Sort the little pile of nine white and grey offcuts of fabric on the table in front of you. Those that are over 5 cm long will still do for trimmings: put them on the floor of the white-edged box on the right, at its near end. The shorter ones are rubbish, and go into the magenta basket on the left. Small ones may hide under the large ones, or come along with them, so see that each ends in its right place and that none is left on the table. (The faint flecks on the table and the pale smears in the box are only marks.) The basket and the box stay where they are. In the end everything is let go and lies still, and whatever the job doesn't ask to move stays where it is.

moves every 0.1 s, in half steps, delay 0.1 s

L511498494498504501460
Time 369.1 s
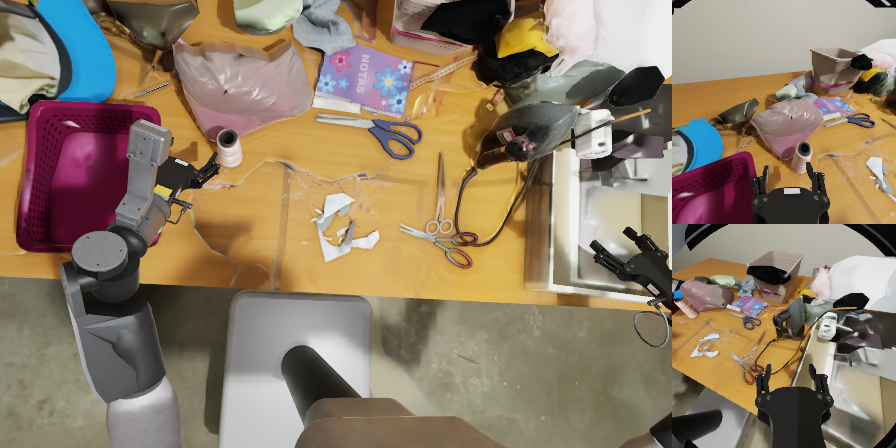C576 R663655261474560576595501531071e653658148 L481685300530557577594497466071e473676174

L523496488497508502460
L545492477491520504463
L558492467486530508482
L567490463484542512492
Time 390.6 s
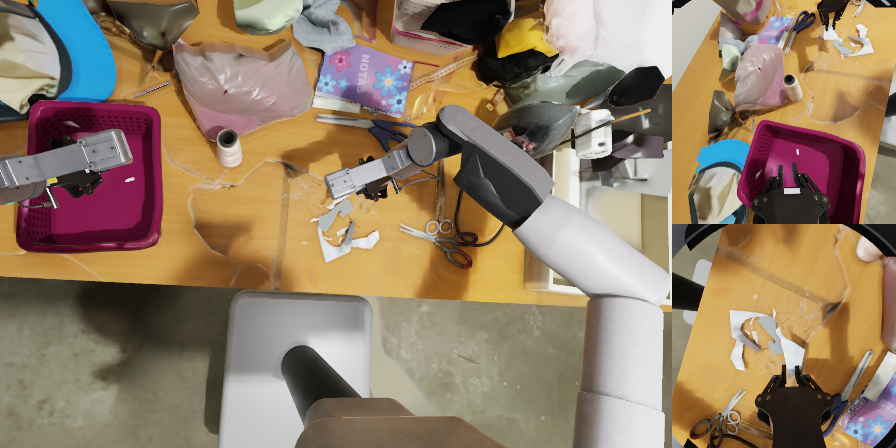C576 R560708290481598493467500594015e627620240 L446683292529588538533528410017e425608186

R497494500
hold
hold
hold
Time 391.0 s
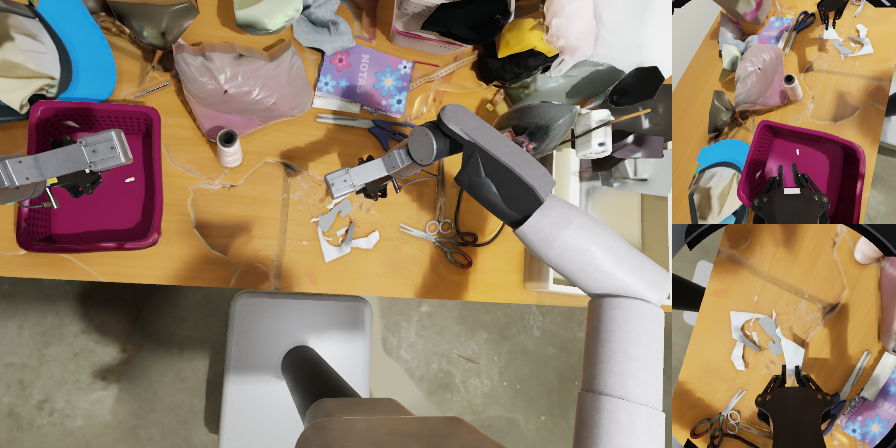C576 R560707290481598493467500594015e628619240 L446683292529588538533528410017e425608186

hold
R513494498
R528488494502502499490
R554478489504504499490
R574470485507506500490
R604466482509510498490
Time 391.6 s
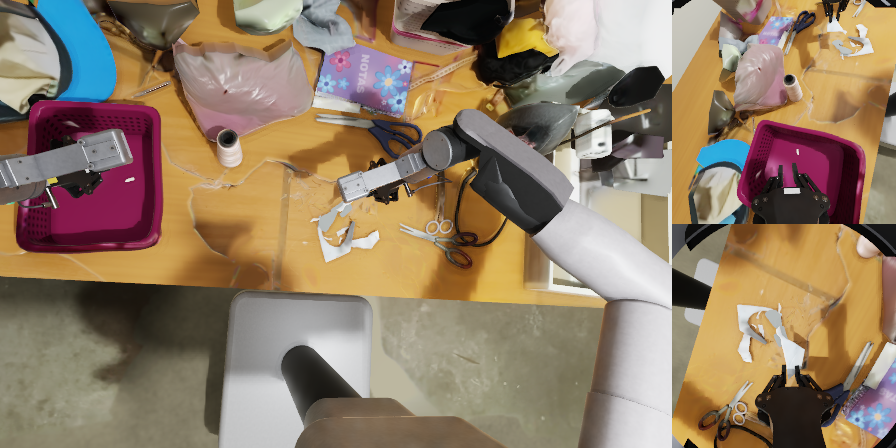C576 R567704288481598495468499595015e636617237 L446683292529588538533528410017e425608186

R621466475512512499490e607462436
R633472474513514498490e608466420
R635476470514516495490
R635478470516518495490
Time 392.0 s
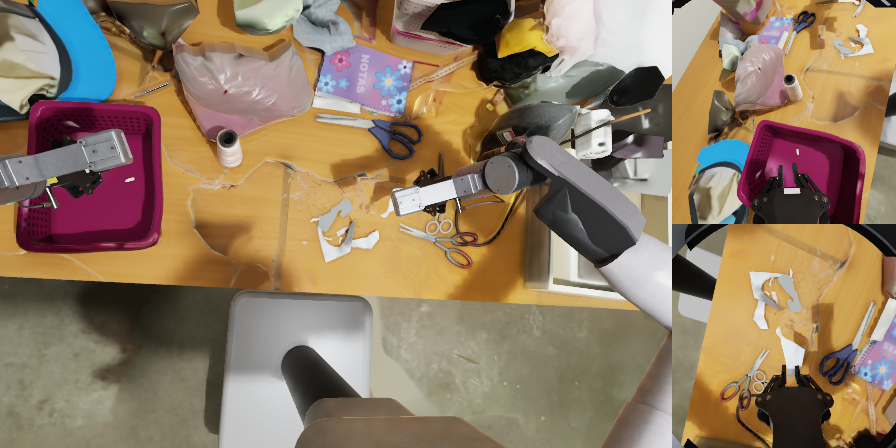C576 R590698283482598504476491597015e655611224 L446683292529588538533528410017e425608186

R633478468516518495490
R633480468514518495490
R630480470514518495490
R630480470516518495490
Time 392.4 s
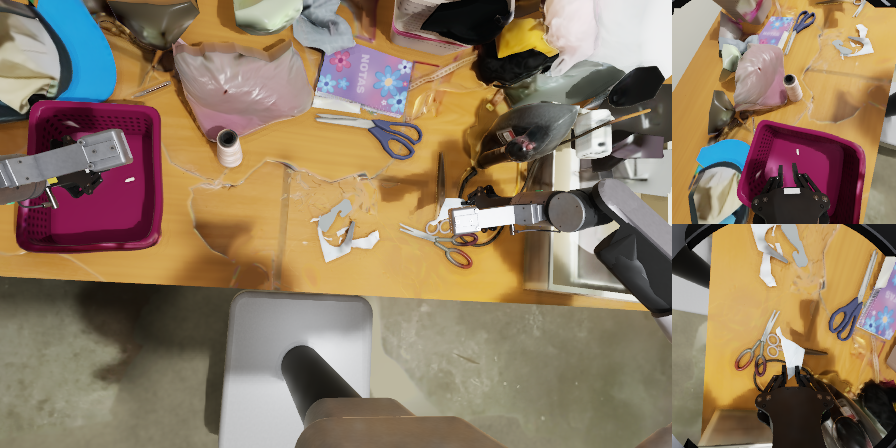C576 R617693278487598517488481597015e671609203 L446683292529588538533528410017e425608186

R631480468516518495490e536508378
R632482467515518494490
R631488465512518493490
R631490465512518493490
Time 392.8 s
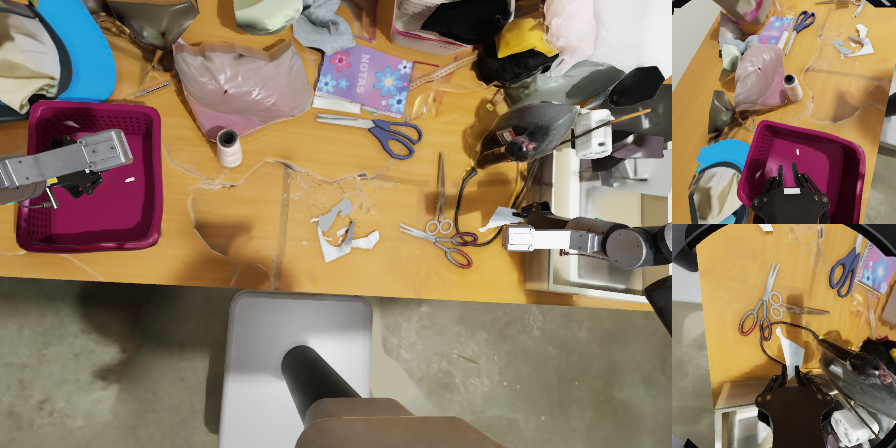C576 R643689272494595529498471596015e677609180 L446683292529588538533528410017e425608186

R633492468512518493490
R633492468512516493490
R633494468511514494490
R620496470508512494490
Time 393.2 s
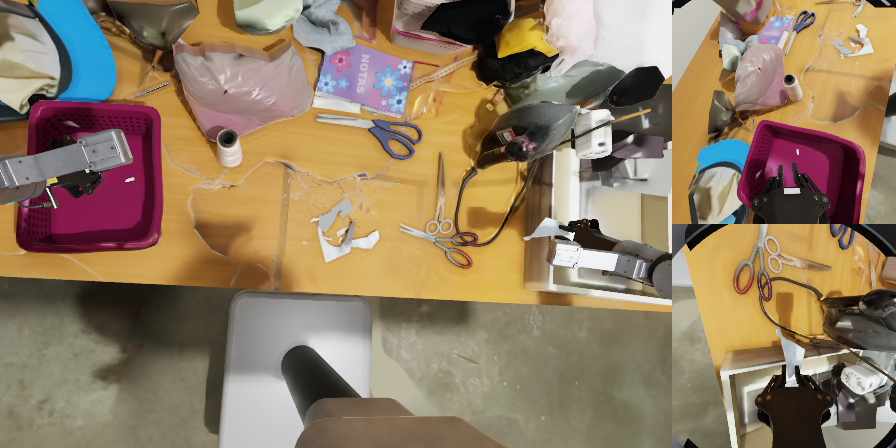C576 R668687266501593538506462592015e678609164 L446683292529588538533528410017e425608186

R608498474506510495490e495484466
R586498481503506498490e496482481
R574506475
R551504482
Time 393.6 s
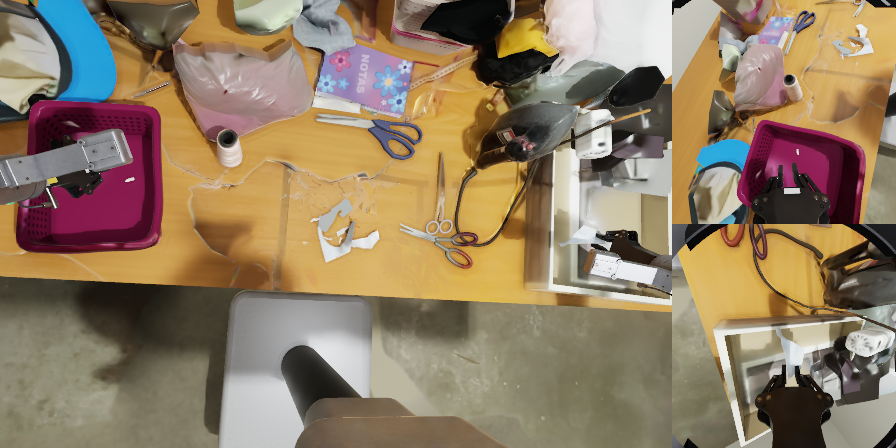C576 R687686262505591541510458590015e676607157 L446683292529588538533528410017e425608186

R539502489
R521502494
R510502497
hold
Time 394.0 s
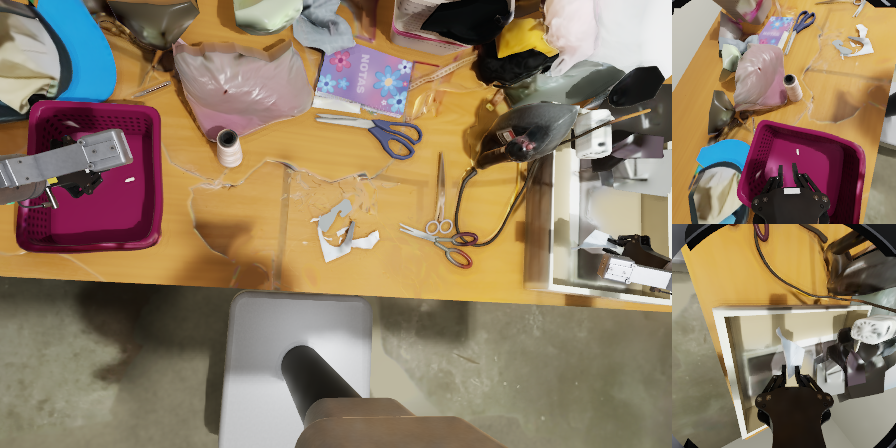C576 R693686260506591541510459591015e676607156 L446683292529588538533528410017e425608186

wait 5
R498512501497500502490
R498526501496500505490
R497550500487500512490
R498568497479502518490
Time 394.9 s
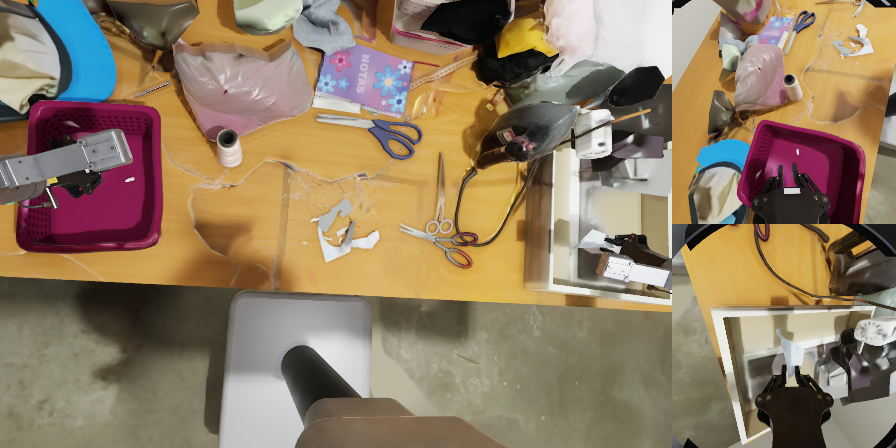C576 R693690260503592539512461591015e677607159 L446683292529588538533528410017e425608186

R498572501476500521490
R500574500478500521490
R501566502485500514490
R502562496489500506490
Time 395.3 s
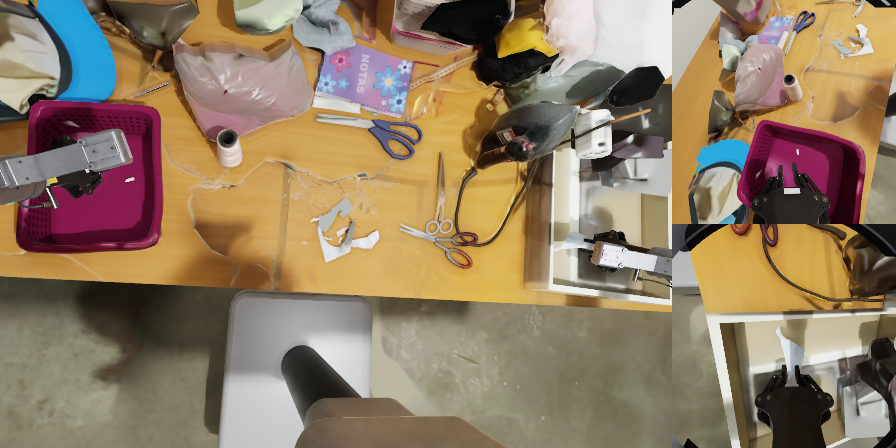C576 R693703261489596526516476596015e678610172 L446683292529588538533528410017e425608186

R500546497
R499532496
R500516497500500500515
R500508497500500500515
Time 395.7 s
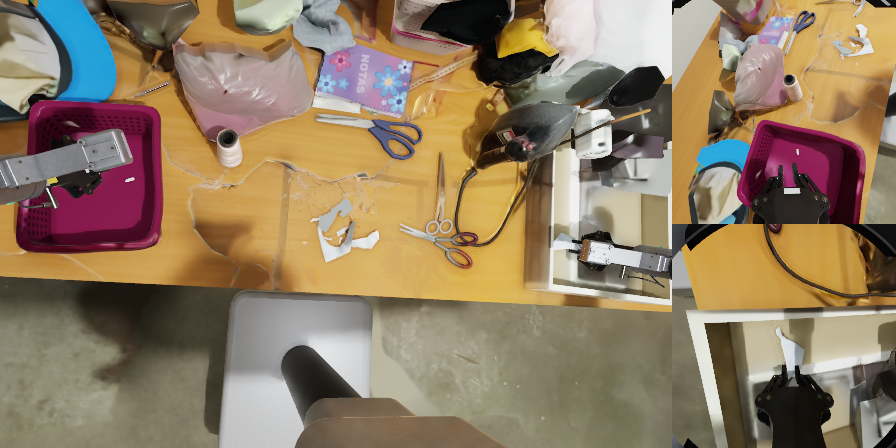C576 R693711261487597523516479596015e678612178 L446683292529588538533528410017e425608186

R500502497498502501512
hold
hold
hold
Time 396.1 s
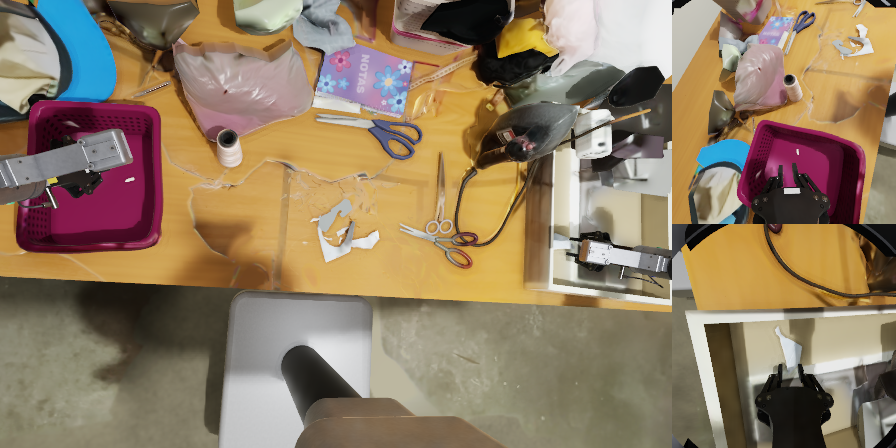C576 R693711260487597522517480596028e678612178 L446683292529588538533528410017e425608186

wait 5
R496486501
R491470502
R478440507
R467418509
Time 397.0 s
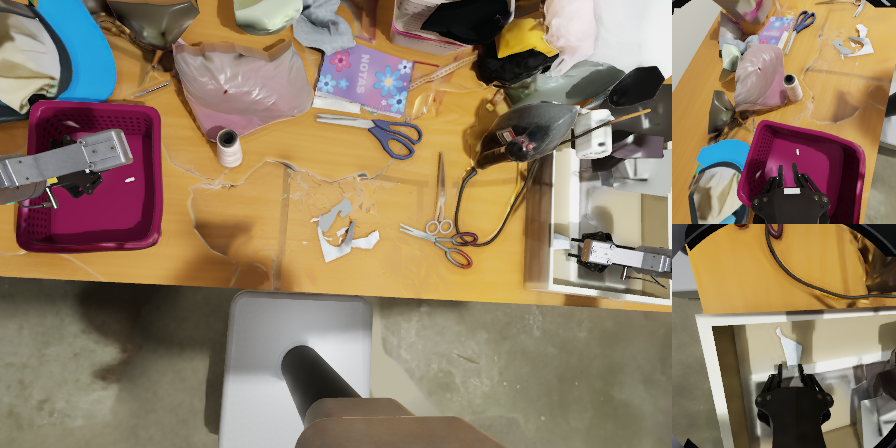C576 R691708260487597521518481597028e678611176 L446683292529588538533528410017e425608186

R436408518504494499518
R412408523503492498518
R383436527500484497512
R371462528499478498500
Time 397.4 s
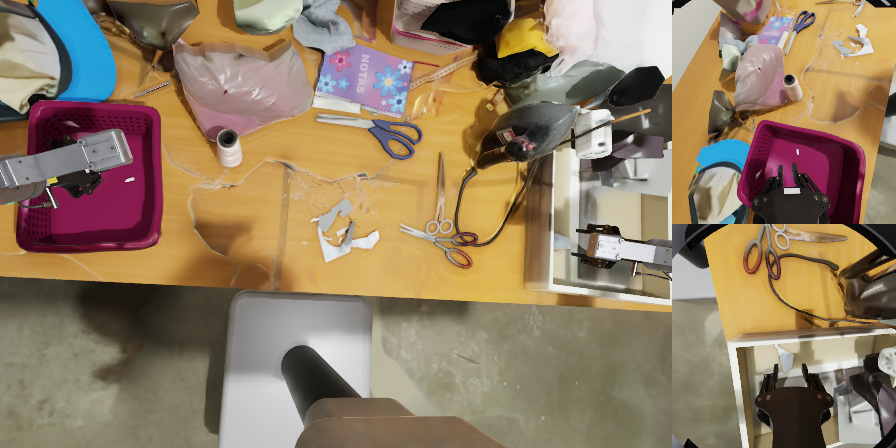C576 R678692262488597520515482597044e678609172 L446683292529588538533528410017e425608186

R364486524496472498500
R366494525498470497500
R365504523496468495500
R367508522495468494500
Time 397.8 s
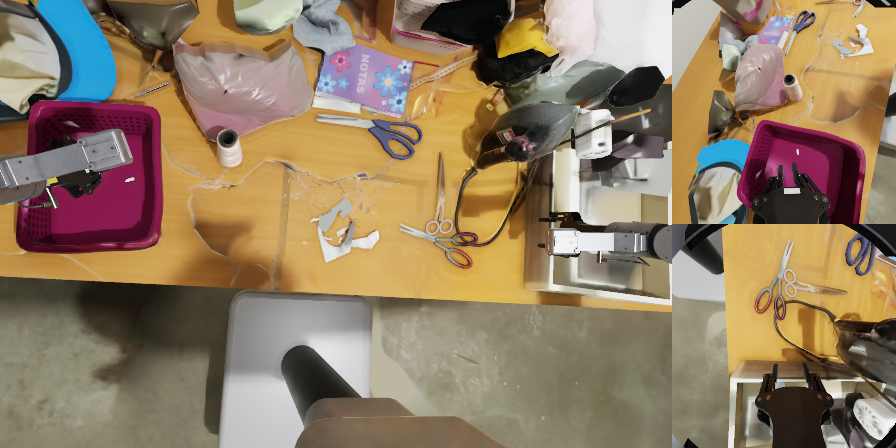C576 R653689267487598515497484599046e677610180 L446683292529588538533528410017e425608186

R368514521494466495500e482528583
R370518520494466495500e474532586
R368526516495466496500
R370526517495466494500
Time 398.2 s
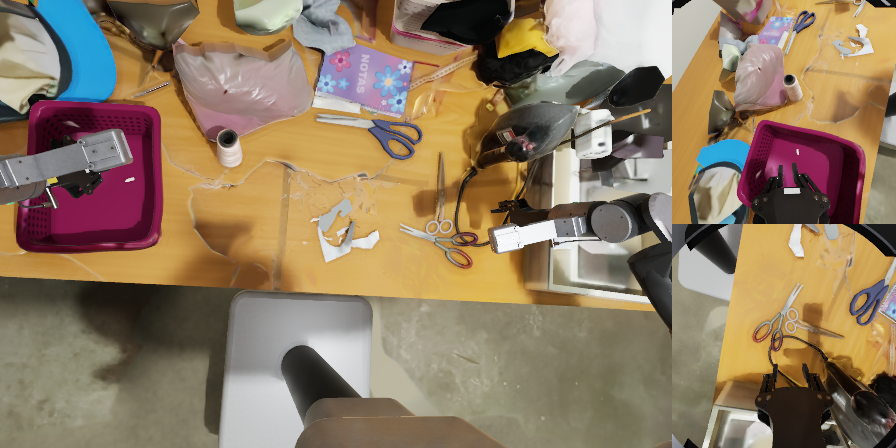C576 R628692271489599509475489596046e673614196 L446683292529588538533528410017e425608186

R372526516495466494500
R372526518495466494500
R373526520497468492500
R373524520497468492500e416498598
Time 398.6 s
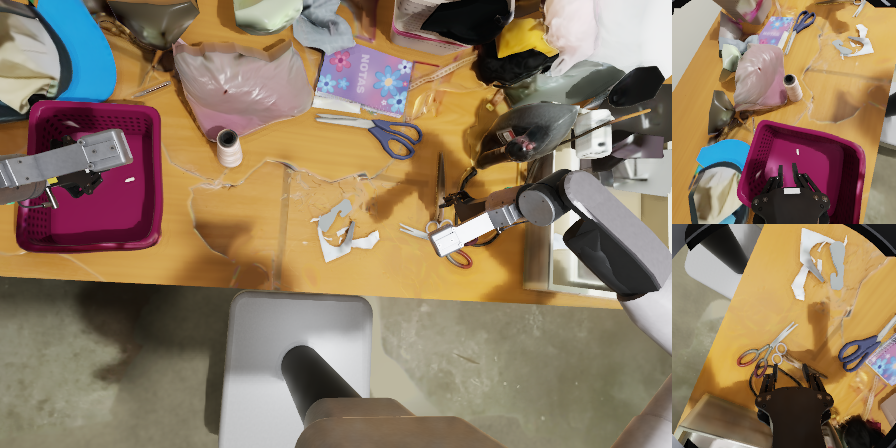C576 R603697275493600503453494588046e662618215 L446683292529588538533528410017e425608186

R372524518498470494500e406492592
R374522524500470493500
R381522521500474493500
R389522518501480494500
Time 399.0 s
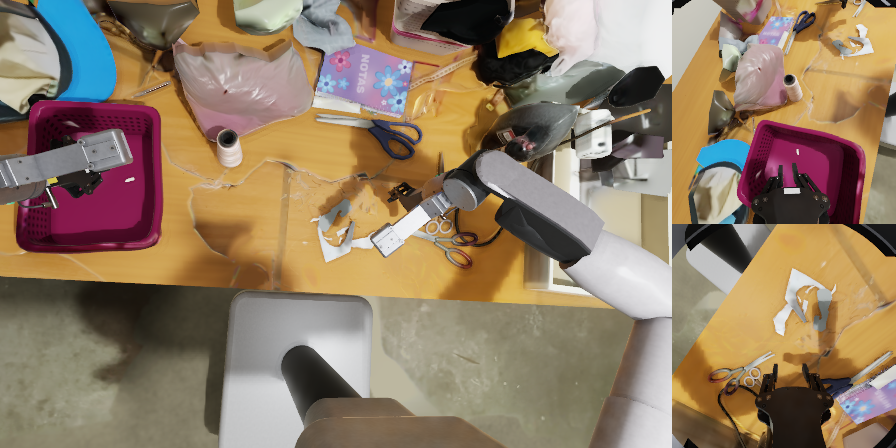C576 R578702279497600501436498577046e644619232 L446683292529588538533528410017e425608186

R408520511499486496500
R423518507499488498500e422484533
R446512508499492498500e441474524
R467504512502494496500
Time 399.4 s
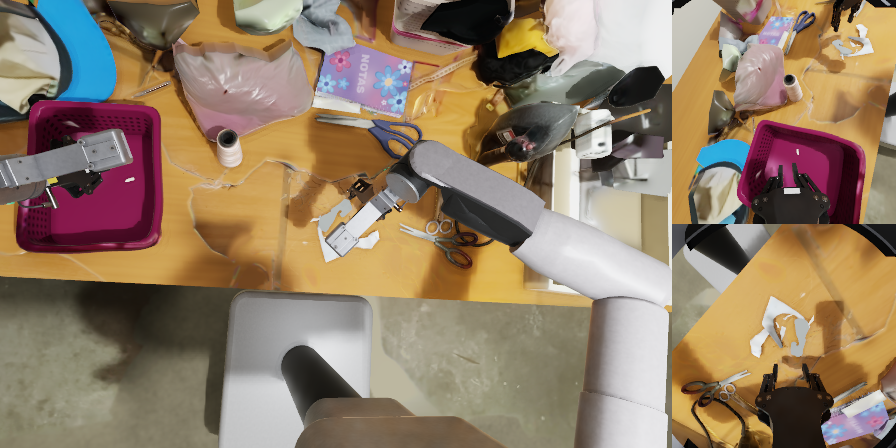C576 R561706281499600500429500571046e628619240 L446683292529588538533528410017e425608186

R483502508
R493502500
hold
hold
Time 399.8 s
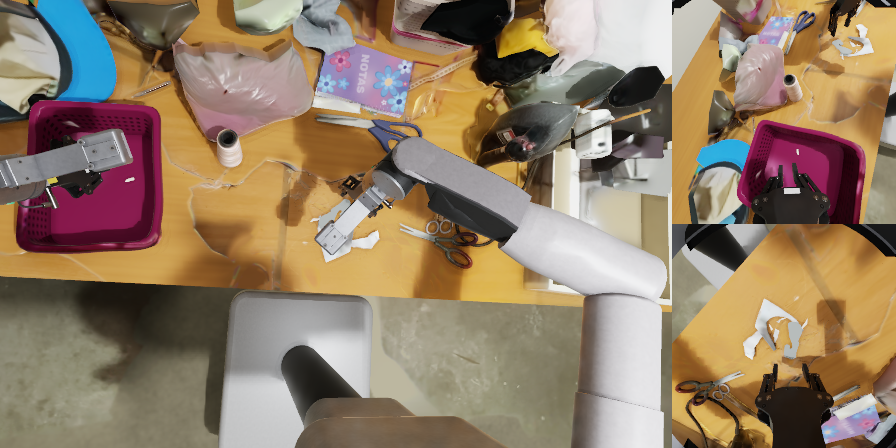C576 R558706282501600500428500569046e623617242 L446683292529588538533528410017e425608186

R498508501
R498516501
R499530498
R498538497498498501500e485494504
R498538497e484490505
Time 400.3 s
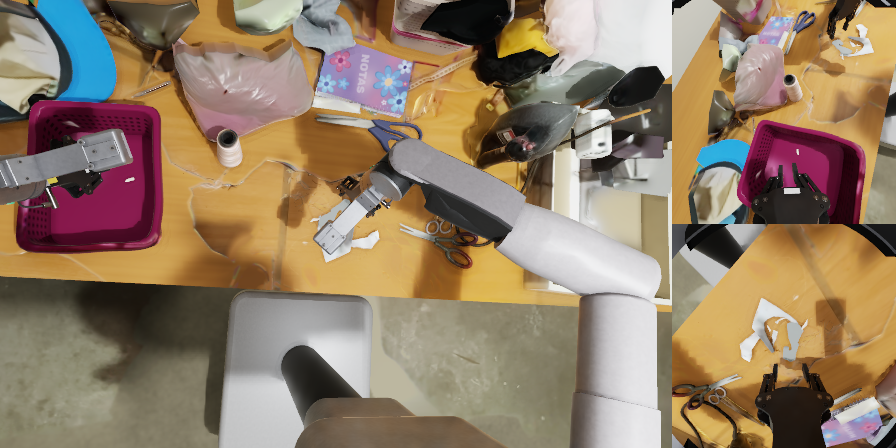C576 R557710282500600500428500569046e622618242 L446683292529588538533528410017e425608186

R504530505
R501524502
R500522497
R499516498
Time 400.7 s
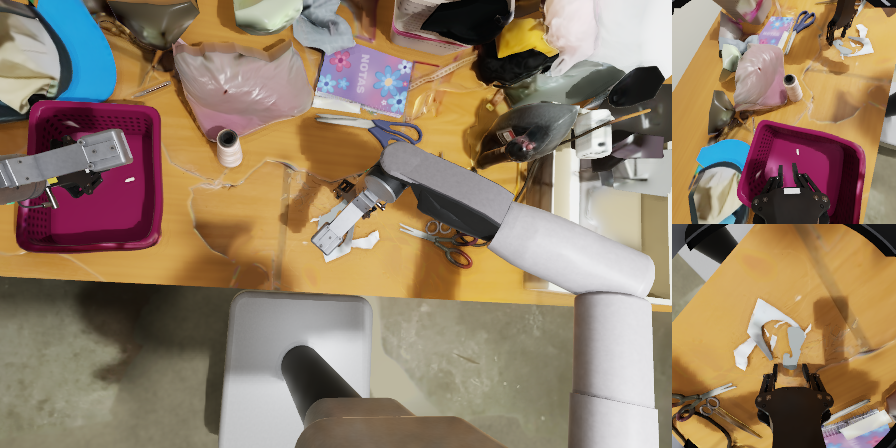C576 R557716282500600500428500569046e620618242 L446683292529588538533528410017e425608186

R499512498e491488504
R499510498500500500488e491484504
R501506502502498499488
R501506502500498500479
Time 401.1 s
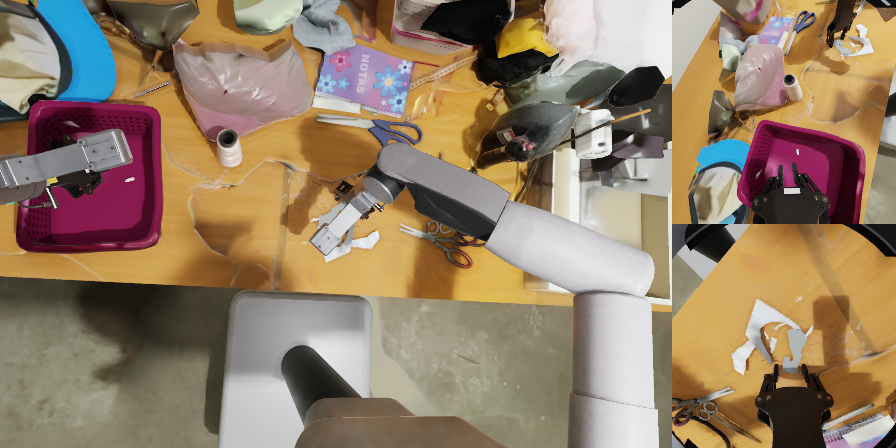C576 R557718282500600500428500569039e618617243 L446683292529588538533528410017e425608186

R502504499500498500486
R502504499500500500491
R500502497500500500494
R500502497500500500494
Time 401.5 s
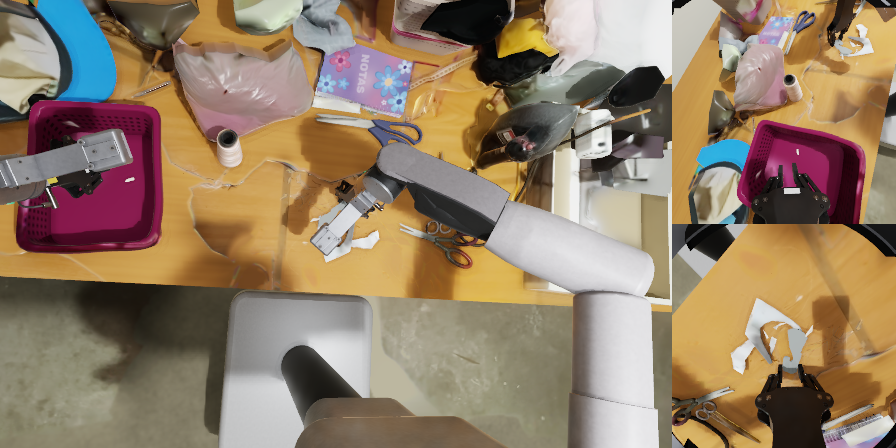C576 R557718282500600500427500569028e618617243 L446683292529588538533528410017e425608186

R502502499500500500494
R502500499500500500504
R500496497
R500480497
R500464500
R498450504e504458502
R498446504e504452502
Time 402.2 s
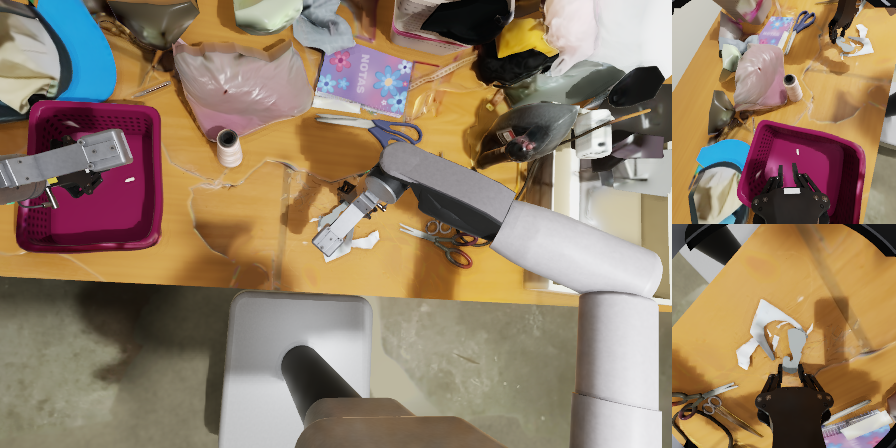C576 R557714281500600499428500569028e619614243 L446683292529588538533528410017e425608186

R500460507
R501476504
R500488500
R500494500
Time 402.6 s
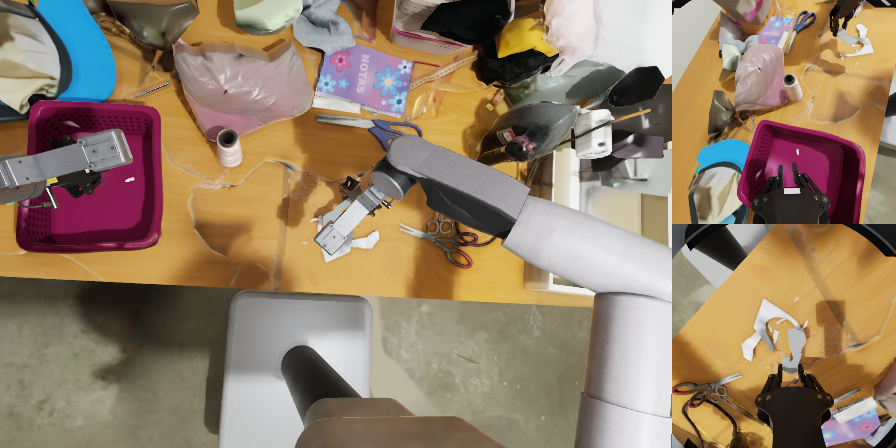C576 R557708282500600500427500569028e620609243 L446683292529588538533528410017e425608186

R498496501
R498496501
R497496500
R497496500
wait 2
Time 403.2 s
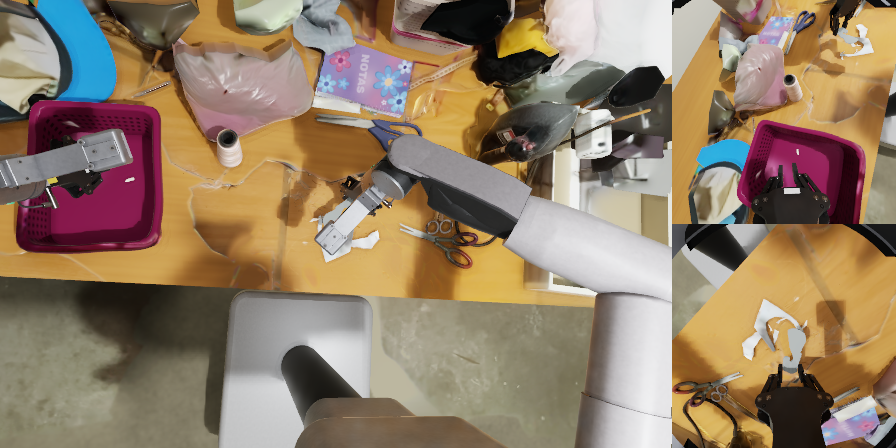C576 R557707282500600500427500569028e621608243 L446683292529588538533528410017e425608186

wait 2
R516494498503502500500
R531486495503506500500
R557476493510512497500
R574472489519516496500
R600470483522524496500
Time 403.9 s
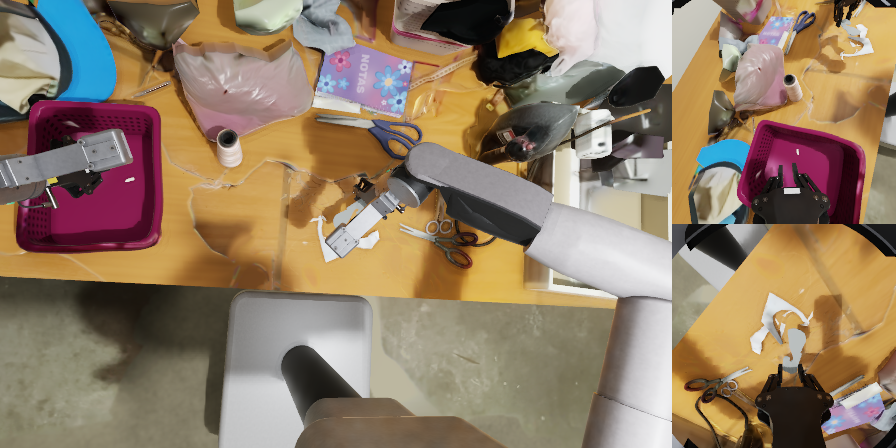C576 R565704281501600506432496573028e629605240 L446683292529588538533528410017e425608186

R615468477519530498500e605464447
R624472475516534501500
R625476477514538502500
R624480475511540504500
